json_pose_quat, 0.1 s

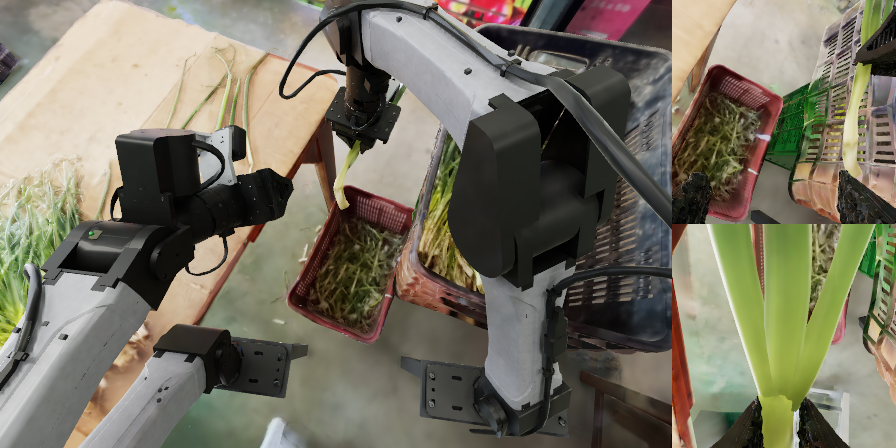R 380 27 136, 1 6 -100, -30 -95 -6, 18. L 260 153 180, 63 -33 -70, 3 -89 45, 63. Camera 55 5 615, 34 9 -94, 11 -99 -5
{"right": {"position": [0.380, 0.027, 0.136], "rotation": [0.032, -0.988, 0.153, 0.000], "gripper": 0.018}, "left": {"position": [0.260, 0.153, 0.180], "rotation": [0.210, 0.919, 0.092, 0.322], "gripper": 0.063}}

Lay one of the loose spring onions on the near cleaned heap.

{"right": {"position": [0.381, 0.043, 0.149], "rotation": [0.023, -0.984, 0.175, -0.017], "gripper": 0.005}, "left": {"position": [0.266, 0.136, 0.178], "rotation": [0.254, 0.894, 0.092, 0.357], "gripper": 0.062}}
